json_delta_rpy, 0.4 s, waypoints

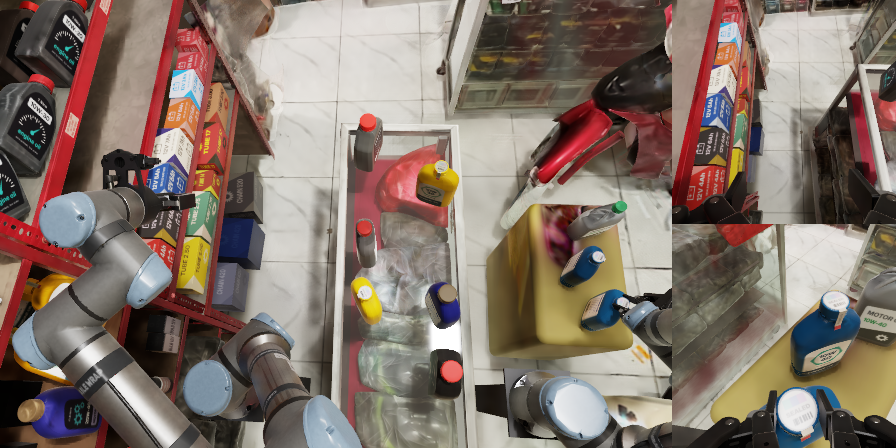R 270 -659 -52, 49 41 -77, 64 -77 0, 38. L 370 444 435, 49 0 -87, 2 -100 1, 88. Camera 20 2 1246, 34 11 -93, 5 -99 -10

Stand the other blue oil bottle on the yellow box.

{"right": {"position": {"x": 0.0, "y": 0.0, "z": -6.0}, "rotation": {"roll": 0.0, "pitch": -0.1, "yaw": 0.0}, "grip": 0.00}}
